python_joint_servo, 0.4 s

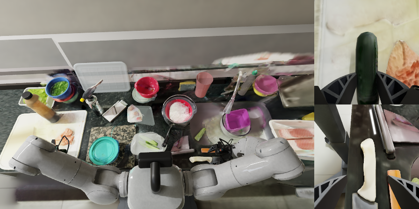R joints -100 48 36 -121 43 -42 28, 171 -340 75, 2 58 -82, 100 -2 1, 63. L joints 110 46 -34 -101 151 12 2, 232 636 54, 25 25 -93, 96 5 28, 33. Camera -86 -5 1136, 52 -1 -85, -2 -100 0
right.servo_j([-1.741, 0.845, 0.620, -2.104, 0.759, -0.730, 0.497])
right.gripper.move(0.063)
left.servo_j([1.920, 0.810, -0.595, -1.770, 2.628, 0.214, 0.042])
left.gripper.move(0.033)

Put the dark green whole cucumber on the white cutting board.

right.gripper.move(0.064)
left.servo_j([1.936, 0.784, -0.609, -1.762, 2.637, 0.195, 0.034])
left.gripper.move(0.000)
